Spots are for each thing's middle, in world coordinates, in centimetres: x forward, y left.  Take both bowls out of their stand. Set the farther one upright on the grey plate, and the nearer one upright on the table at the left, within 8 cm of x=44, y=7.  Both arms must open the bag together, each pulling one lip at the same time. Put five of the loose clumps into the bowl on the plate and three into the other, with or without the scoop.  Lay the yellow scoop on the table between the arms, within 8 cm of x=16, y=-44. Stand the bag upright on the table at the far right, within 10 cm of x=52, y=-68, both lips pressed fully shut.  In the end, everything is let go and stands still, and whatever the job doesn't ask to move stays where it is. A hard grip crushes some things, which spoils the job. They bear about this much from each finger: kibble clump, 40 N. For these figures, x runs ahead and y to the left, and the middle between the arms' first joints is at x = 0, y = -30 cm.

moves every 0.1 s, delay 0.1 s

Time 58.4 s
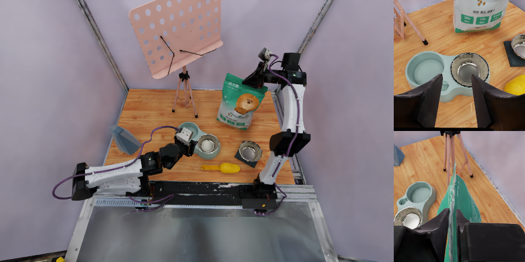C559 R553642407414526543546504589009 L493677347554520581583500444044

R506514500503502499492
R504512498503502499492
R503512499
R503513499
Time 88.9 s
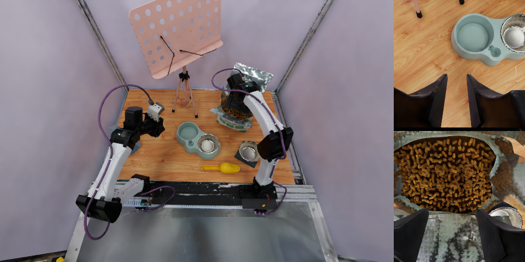C559 R554683395525585546589498455072 L453676364547557567581500442030

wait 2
R503512503500501501500
R506522505
R506528506500502501500
R506529509
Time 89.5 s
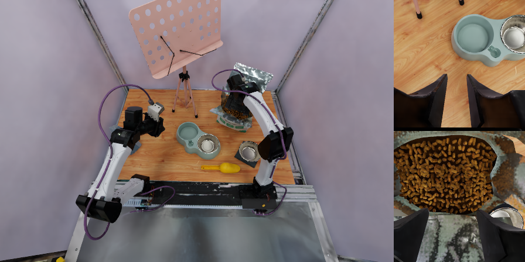C559 R554685395525585546589498455072 L453676364548557567581500442030

R505525513
R503520512
R504516513
R504512513
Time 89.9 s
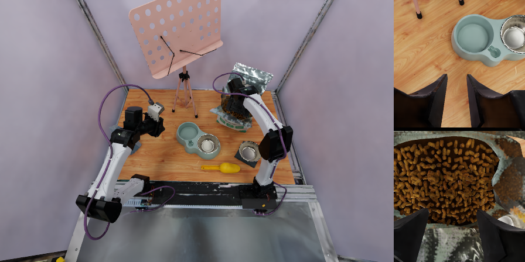C559 R556690396526585546588498453072 L453676364548557567581500442030

R503510511
R503511511
R502512512
R502512513
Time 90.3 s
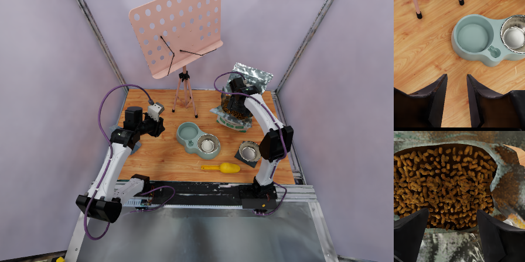C559 R557691398526584547588499453072 L453676364548557567581500442030

R501514513
R500517511
R498518509
R498518508
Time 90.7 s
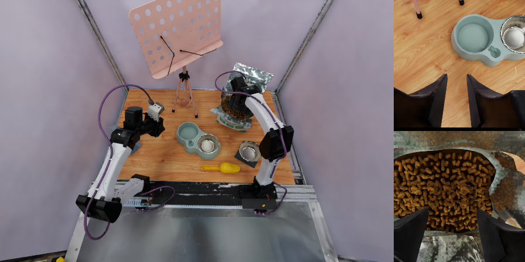C559 R558690399526584548588500453072 L453676364548557567581500442030

R499518507
R499518507497499500500
R499518506497499500500
R499517505497500500500
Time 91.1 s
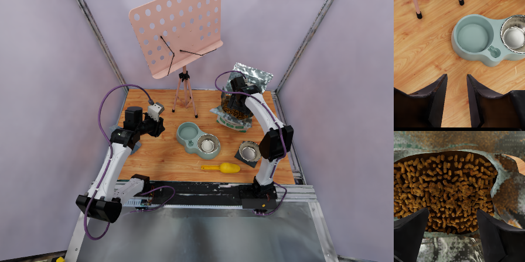C559 R558691400525584548588500453072 L453676364548557567581500442030

R500513503
R500507500
R501504499
R501504498
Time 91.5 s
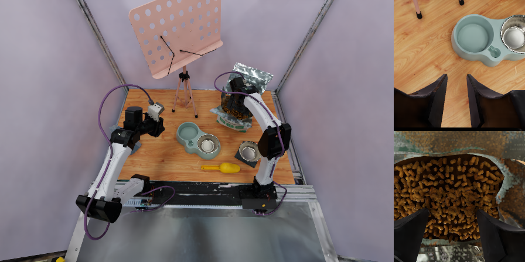C559 R558694402525584547589500454072 L453676364548557567581500442030

R501504498
R501504498
R501504498499500500472
R501504498499500500472
R500504498499500501479
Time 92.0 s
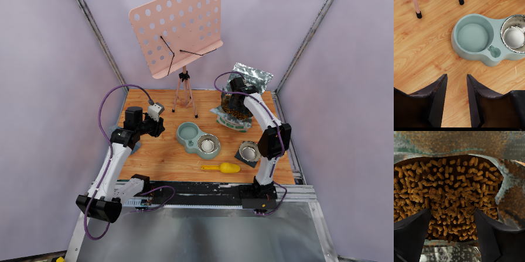C559 R558694402526584548589499454056 L453677364548557567581500442030

R498503496
R498503496
R498503496
R497489493498500501506
R495475490
R490457480
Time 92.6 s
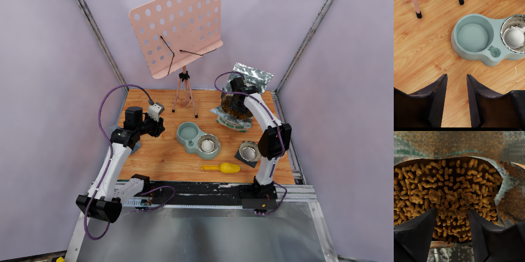C559 R558693402526584547589499454048 L453677364548557567581500442030

R485440473
R488450474
R491468477
R498488482497501498500
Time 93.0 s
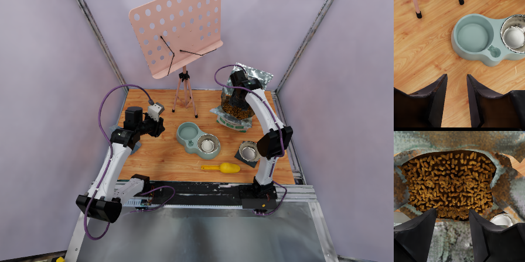C559 R555681399523584548589502454048 L453677364548557567581500442030

R502491487498502498500
R501489492
R500488494
R499488497
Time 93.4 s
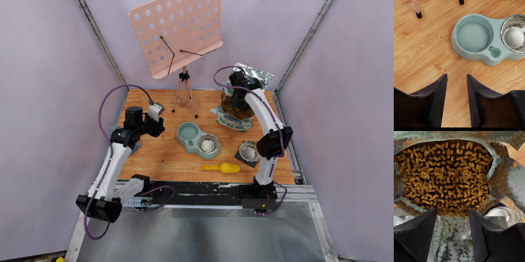C559 R555681396524586544589499454048 L453677364548557567581500442030

R499490499
R500494499
R502497500
R502498500
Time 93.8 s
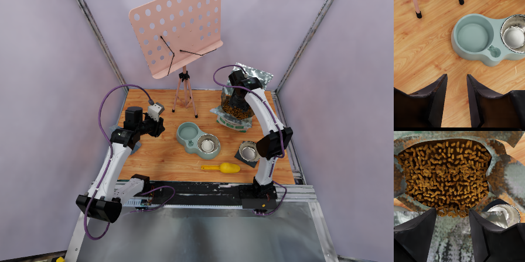C559 R555679395525586545588499453048 L453677364548557567581500442030

R501498501
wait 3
R494486494506494499500
R488474488511488497500
R480459478516483497500
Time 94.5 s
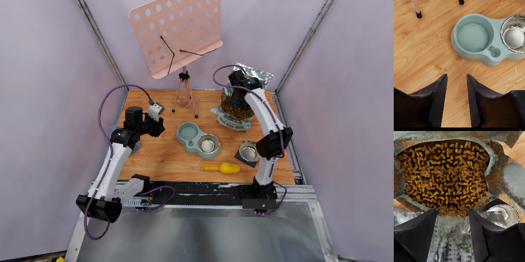C559 R554678394526585546589498454048 L453677364548557567581500442030

R474447472519479496500
R471442470520480496500
R470446469518482496500
R468456466515485495500
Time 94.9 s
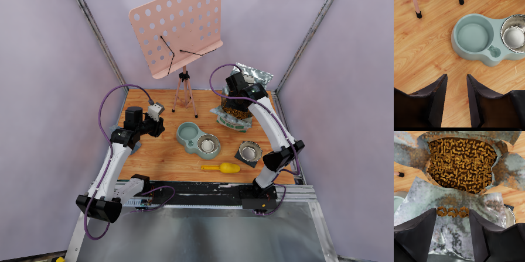C559 R545662384516574565596504473048 L453677364548557567581500442030

R466460463514487495500
R470468463513491496500
R476474463512494497500
R482480465511497498500
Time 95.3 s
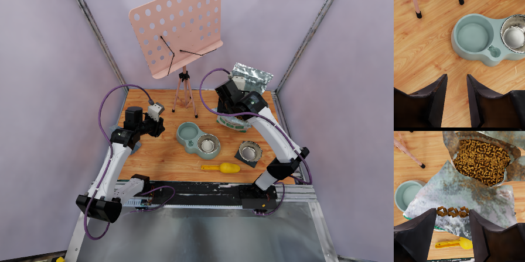C559 R532651372506564577600503490048 L453677364548557567581500442030

R492487478508500498500
R491500479507502499500
R490511478507503499500
R486519472508503499500
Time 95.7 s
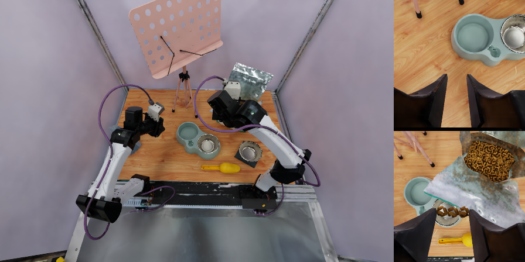C559 R526647363503557582600502495048 L453677364548557567581500442030

R483528475508503500500
R485533484508506501500
R488539492507508502500
R491527497506507503500
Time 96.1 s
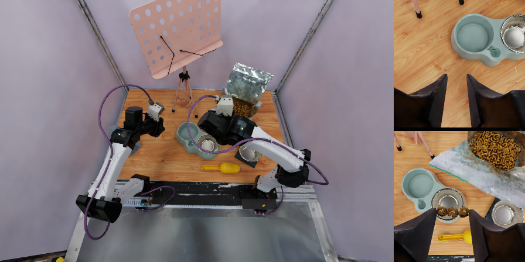C559 R521656354504553584600498496048 L453677364548557567581500442030

R492528499506507504500
R493531502505508504500
R493542502504509503500
R494534502503507502500
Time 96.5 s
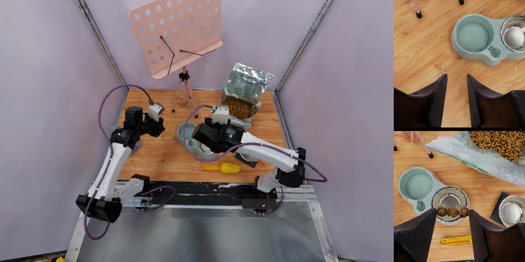C559 R518666353508551586600500490048 L453677364548557567581500442030

R493536504503507502500
R492541507503508501500
R492551508502508499500
R493543506501507498500
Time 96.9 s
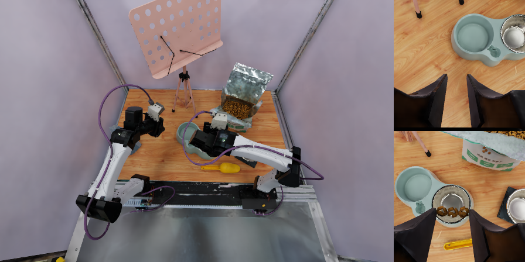C559 R517675353513550586599503484048 L453677364548557567581500442030

R494542507501507499500
R496542509501509500500
R498550511500510499500
R500543509500509497500
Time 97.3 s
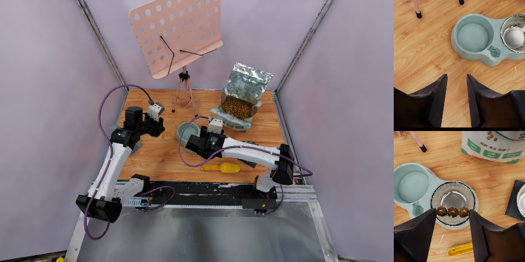C559 R514686354517550585597503478048 L453677364548557567581500442030

R501544510499511498500
R503541512499512499500
R504542513498513498500
R505540512498512498500
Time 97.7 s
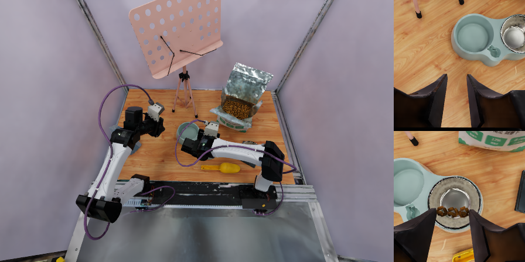C559 R513697356525552582595502470048 L453677364548557567581500442030

R504528508498509499500
R504521506498509500500
R503517505498509500500
R504519505497510499500
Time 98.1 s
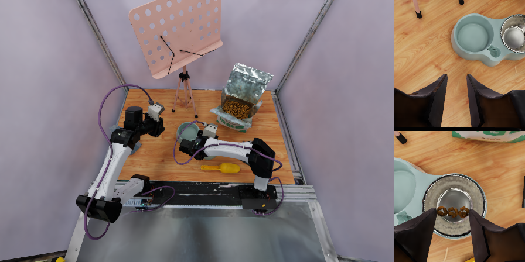C559 R512705359531552579592503462048 L453677364548557567581500442030

R507522502495509497500
R510521501495508496500
R510519500494508497500
R510518500494508497500
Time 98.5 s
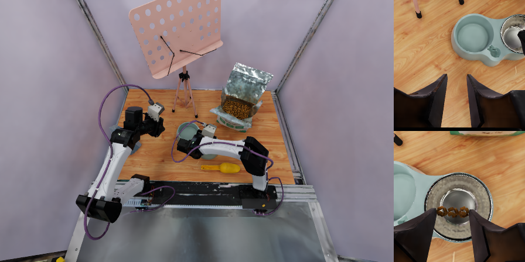C559 R511709360536553577589504455048 L453677364548557567581500442030

R509518500494507497500
R510517498494506496500
R510514497495504496500
R510511497495503496500
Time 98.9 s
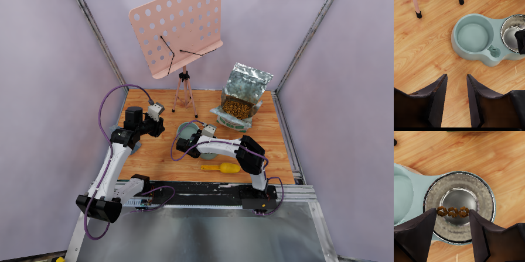C559 R511711361539554575587504451048 L453677364548557567581500442030

R510509497495503496500
R510509497495502496500
R510509497495502495500
R509509498496502496500
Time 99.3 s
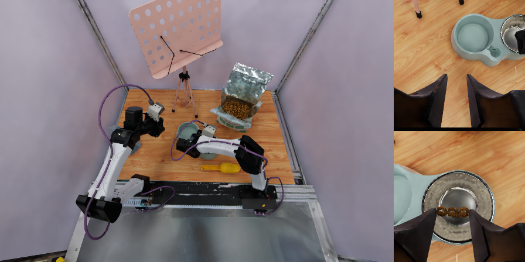C559 R512712361540554574587503450048 L453677364548557567581500442030

R506507498497501496500
R503504499
hold
hold
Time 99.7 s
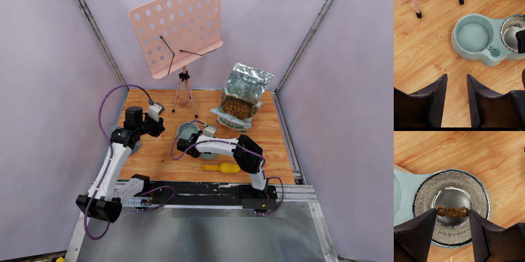C559 R513714360543555571586498449048 L453677364548557567581500442030

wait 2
R499509500
R498518500
R497527501
R497535500
R498529500500500501514
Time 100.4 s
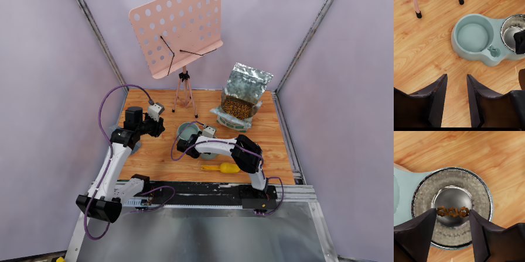C559 R513716361543555571586498449048 L453677364548557567581500442030

R498518500500500502513
R497508500501500502510
R499505500
R500505500
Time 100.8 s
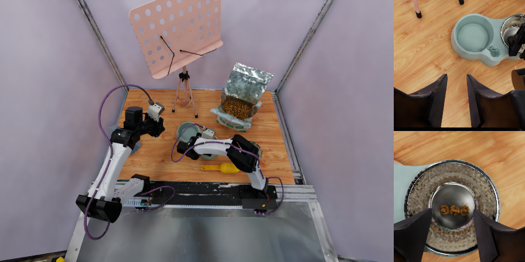C559 R513722361544556571586498449061 L453677364548557567581500442030

R500505500
R500504499
R501504499
R501488499500499500500
